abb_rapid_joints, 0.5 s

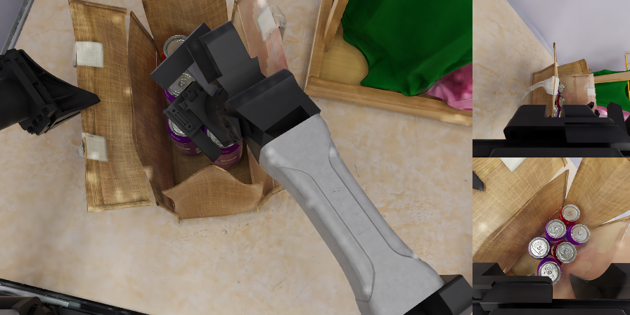R joints 45 130 130 -59 -5 -15, 369 66 148, 30 42 -86, 87 -50 6, 74. L joints 12 72 57 -25 33 -41, 341 259 207, 74 -39 -54, 24 -60 76, 2. Camera 147 -3 762, 27 6 -96, 22 -98 0
T_ROB_R: MoveAbsJ [44.9,130.0,129.7,-59.2,-4.8,-15.2], vmax, fine, tool0;
T_ROB_R: g_MoveTo 73.9;
T_ROB_L: MoveAbsJ [12.0,72.0,57.0,-24.9,32.5,-40.9], vmax, fine, tool0;
T_ROB_L: g_MoveTo 2.5;

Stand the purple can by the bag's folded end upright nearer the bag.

T_ROB_R: MoveAbsJ [44.8,129.1,120.8,-52.0,-5.3,-15.1], vmax, fine, tool0;
T_ROB_R: g_MoveTo 73.6;
T_ROB_L: g_MoveTo 0.0;
